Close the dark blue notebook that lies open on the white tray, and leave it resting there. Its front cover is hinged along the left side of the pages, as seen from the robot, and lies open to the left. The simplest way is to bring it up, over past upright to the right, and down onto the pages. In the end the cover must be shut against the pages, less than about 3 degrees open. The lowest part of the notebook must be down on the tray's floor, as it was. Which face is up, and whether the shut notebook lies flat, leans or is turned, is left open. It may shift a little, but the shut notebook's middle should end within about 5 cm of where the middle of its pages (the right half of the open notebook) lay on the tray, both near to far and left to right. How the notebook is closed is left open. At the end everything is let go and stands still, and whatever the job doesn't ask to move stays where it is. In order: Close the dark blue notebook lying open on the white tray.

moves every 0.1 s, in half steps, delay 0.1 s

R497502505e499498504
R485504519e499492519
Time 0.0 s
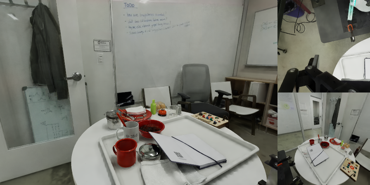C513 R637456356524595480405519476084e636401255

R468512541499500498500e500484542
R443520569501500496500e495474570
R417528593500500494500e488466603
R390540615500500494500e478462631
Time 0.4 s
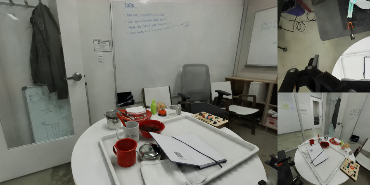C513 R632459362527595481406521474084e636399261

R362554628500502492500e460462657
R337572635500502492500e441470676
R312592634501504489500e417482689
R289614626502502487500e393498692
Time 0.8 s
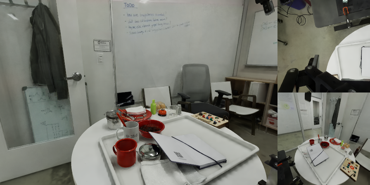C513 R610469379531594483407526472084e630395280

R270636611502502487500e372518689
R331602578501504489500e397520638
R322618562502504491500e386538631
R310636547505504490500e372554619
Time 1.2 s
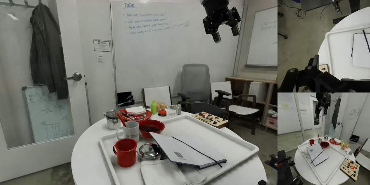C513 R582488391538591485410533471084e615397302

R279666529509502489500e347574611
R330628516507502490500e375564580
R327650500507502490500e362580569
R330664489510502491500e358596556
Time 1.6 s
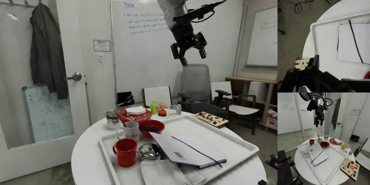C513 R553511391543590489413538470084e596405315

R320688469512502490500e348612544
R322706446514500490500e342628529
R374652462512502490500e382600518
R390646457512502492500e393602504
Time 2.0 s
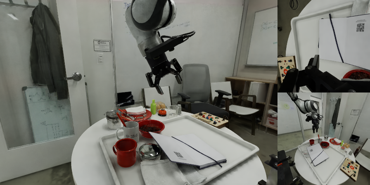C513 R529539382547588495415544470084e578418319

R404636457511502495500e407600496
R408636450512502497500e413600488
R420632446512502497500e420598484
R437610454512502497500e434586482
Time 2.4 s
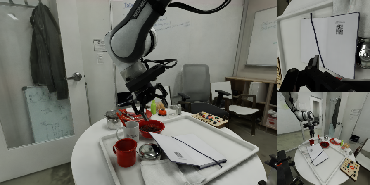C513 R517560372550587500417548471084e565431318

R455576474508502498500e454564486
R471538494506504500500e475538493
R482510509
R487496514503506503500
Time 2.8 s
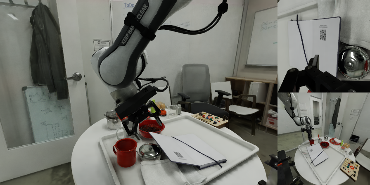C513 R513570367552586503418550472084e559439316

R489492514
R492496507
R495498504
hold
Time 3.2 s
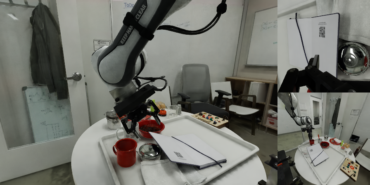C513 R512569369550586503417549473084e559439317

hold
hold
hold
hold
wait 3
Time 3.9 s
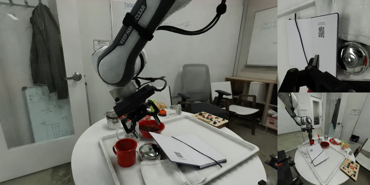C513 R512570369550586502417549474084e559440317

hold
R516518483498500499466
R534536465495502497466
R539540462495502497469
R547552455496502499479
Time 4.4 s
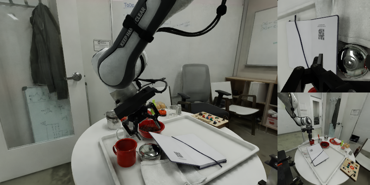C513 R514573366552585500418550474063e558440317

R553560453496502499487
R546550457
R551554462494502502500
R553558466492502502500
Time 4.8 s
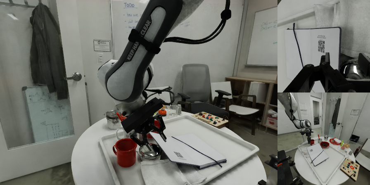C513 R521581362554584499418551474051e557442317

R556554477493502504500
R557548490495502506500
R554526501494502508500
R554506505493502510500
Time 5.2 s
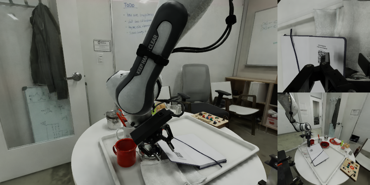C513 R528589360553584497418551475051e558443318

R550474506490500515500
R549444504485500521500
R561418503481500528500
R571402502477500536500
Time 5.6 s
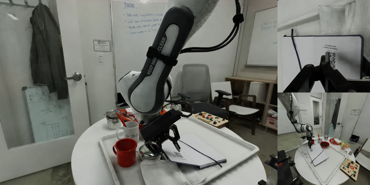C513 R534588364548587493414545475051e563438322

R586406502474498541500
R596416499474498545500
R583436492478496540500
R580450489479496542500
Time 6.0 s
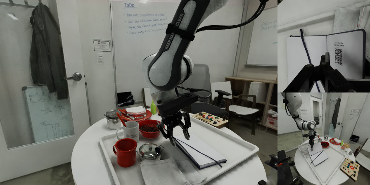C513 R545577369531593481407526473051e575426327

R576460488480494545500
R579472492477494550500
R587480500478494552500
R591494505478494554500
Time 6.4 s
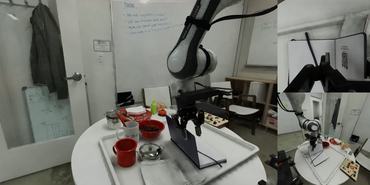C513 R554575370514595471404505472051e587420332

R590506507480492554500
R561506501488492539500
R551520502490492536500
R542534500488492537500
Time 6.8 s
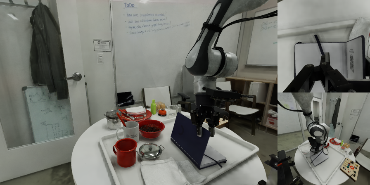C513 R569577374490591461406479474051e603420342

R539546499486492537500
R543554504485492536500
R536554508486492531500
R526550509488492529500
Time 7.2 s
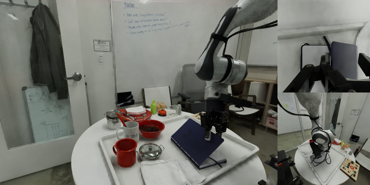C513 R578584374478586454411463474051e611426349

R508534506492494521500
R499526504493494519500
R497520503494494514500
R494514502496494514500
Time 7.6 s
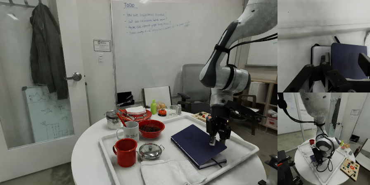C513 R581591375473582450413456475051e616432355

R497512503497494511500
R499510502497494511500
R501510502497494511500
R498504501499494511500
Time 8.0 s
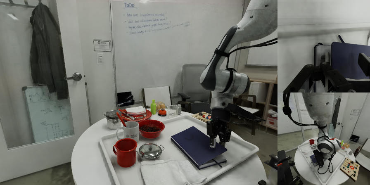C513 R582593376471581449415454476051e617436357

R500506500498494509500
R502506499498494509500
R500502500498494509500
R500498500498494509500
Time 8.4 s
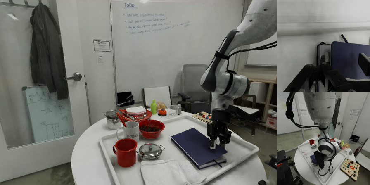C513 R583595376470580448416452476051e618438358

R499496498500496506500
R499492498500496506500
R497492497500494506500
R497490497500494506500
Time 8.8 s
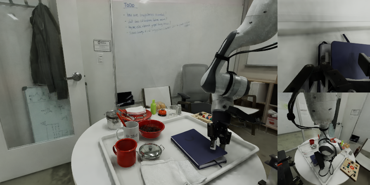C513 R583596377469579447416451476051e619439359

R497492497501496504500
R497492497
R497494497
R499496496
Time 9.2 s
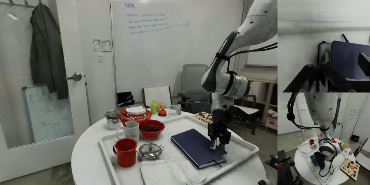C513 R583595377468579447417450475051e619439359

R499496496
R501496498
R501496498
R503496497
R503496497
R503496497
R503498497
hold
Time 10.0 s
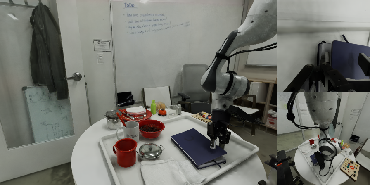C513 R582595376468579447418449474051e620439359

hold
hold
hold
hold
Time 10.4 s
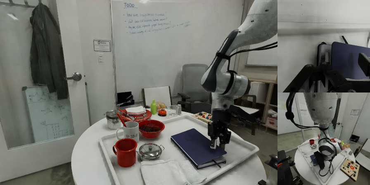C513 R582594376468579447418449474051e620438359

hold
hold
hold
R515488508500500500533
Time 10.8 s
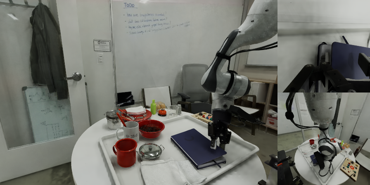C513 R582595376469579447418450474051e620438358

R529474512500500500533
R535434513500500500530
R536396508498500501522
R525360501496498501514
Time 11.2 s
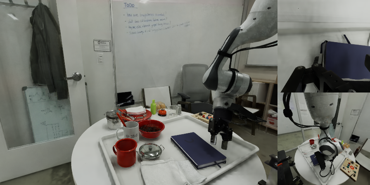C513 R585590378468579448417450474078e621433356

R513340496498498501506
R508376491
R504420486
R503464482
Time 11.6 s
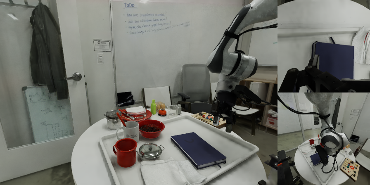C513 R587571380468580449418450473084e622422348

R501490483493500498500
R500502487494500500500
R498502494
hold
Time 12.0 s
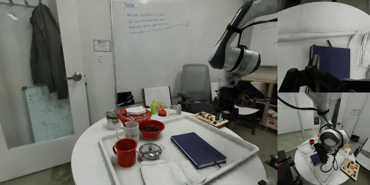C513 R587570378468579448418450474084e622419346

hold
R499502504
R500502506
R500502506
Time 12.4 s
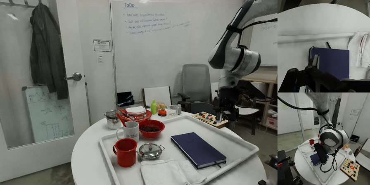C513 R587569377468579447418449474084e622419346

R500504506
R499504504
R501504502
R501502502
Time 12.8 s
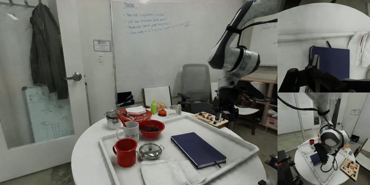C513 R587570378468579447418449474084e622420346

hold
hold
hold
hold
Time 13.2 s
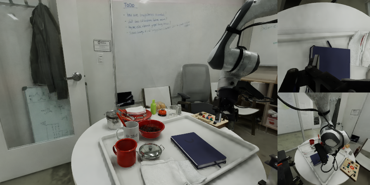C513 R587570378468579447418449474084e622420346

hold
hold
hold
hold
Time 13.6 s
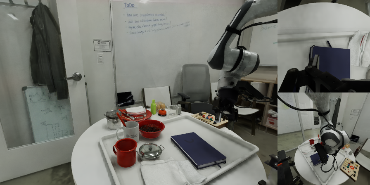C513 R587570378468579447418449474084e622420346

hold
hold
hold
hold
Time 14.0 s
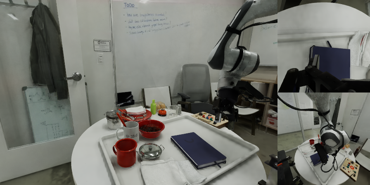C513 R587570378468579447418449474084e622420346

hold
hold
hold
